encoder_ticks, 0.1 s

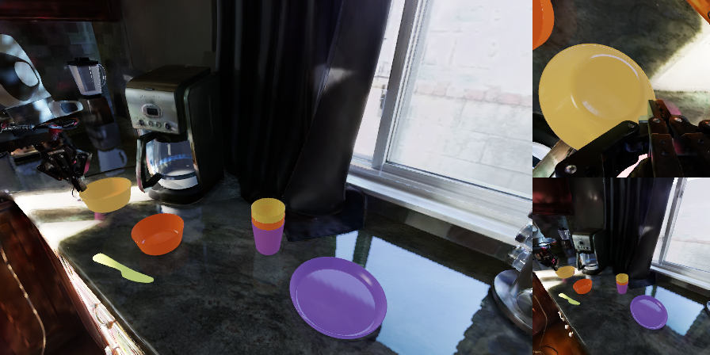R joints 24 3 24 -128 -19 127 15, 382 358 116, 14 -18 -97, -68 69 -23, 2. Camera 209 -399 480, 68 56 -47, 64 -77 1
2319,2079,2326,596,1836,3496,2217,2

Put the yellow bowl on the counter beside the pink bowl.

2301,2057,2310,519,1839,3576,2192,0
